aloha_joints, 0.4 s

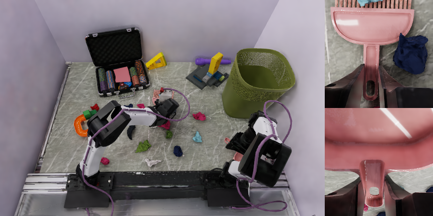R joints -30 75 39 -63 -1 104, 154 -349 49, -12 11 -99, -70 69 16, 25. L joints -51 120 72 -2 -36 -31, 365 -19 25, 78 -4 -62, -10 -99 -6, 21. Camera -180 9 947, 52 -3 -85, -2 -100 3
[-0.897, 2.101, 1.256, -0.035, -0.630, -0.535, 0.24, -0.532, 1.309, 0.678, -1.104, -0.026, 1.816, 0.29]

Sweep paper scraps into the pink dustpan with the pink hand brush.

[-0.835, 1.796, 1.073, -0.026, -0.469, -0.368, 0.00, -0.466, 1.154, 0.706, -1.175, 0.012, 1.572, 0.00]
